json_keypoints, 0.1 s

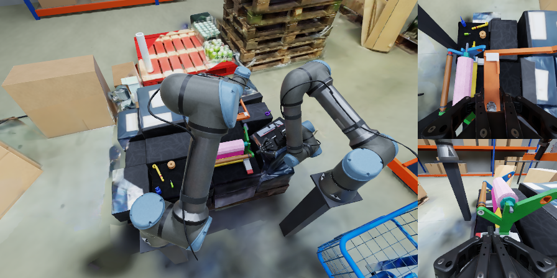R 334 -178 133, 0 87 -50, 100 1 0, 0. L 504 -5 276, -2 28 -96, 100 7 0, 37. Camera -264 245 1146, 59 -12 -79, -22 -98 -1
{"right": {"points": [334.4, -281.7, 193.0, 324.1, -177.9, 132.8, 344.1, -177.7, 132.9]}, "left": {"points": [506.5, -38.4, 390.9, 532.2, -3.3, 275.5, 475.3, -7.1, 275.8]}}

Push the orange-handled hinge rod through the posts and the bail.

{"right": {"points": [334.2, -281.6, 192.6, 324.0, -177.7, 132.5, 344.0, -177.6, 132.6]}, "left": {"points": [455.4, -26.2, 514.0, 463.1, 9.2, 399.2, 443.1, 8.1, 399.3]}}
